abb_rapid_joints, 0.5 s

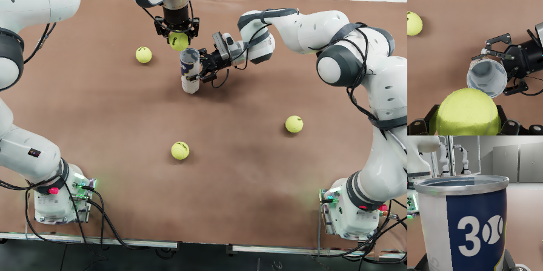R joints 29 50 9 -91 91 113 -140, 443 97 123, -34 92 -17, 94 34 -2, 74. L joints -19 6 -27 -107 3 114 -47, 428 117 310, 0 -1 -100, 0 -100 1, 63. Camera -277 14 1124, 40 0 -91, 5 -100 2
T_ROB_R: MoveAbsJ [29.0,50.0,9.4,-90.8,91.5,112.9,-140.3], vmax, fine, tool0;
T_ROB_R: g_MoveTo 74.5;
T_ROB_L: MoveAbsJ [-18.8,6.2,-27.0,-106.9,2.9,114.3,-46.6], vmax, fine, tool0;
T_ROB_L: g_MoveTo 63.3;

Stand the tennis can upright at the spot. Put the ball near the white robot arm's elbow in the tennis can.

T_ROB_R: g_MoveTo 34.9;
T_ROB_L: MoveAbsJ [-21.3,16.3,-26.5,-102.5,8.6,118.3,-51.4], vmax, fine, tool0;
T_ROB_L: g_MoveTo 23.7;
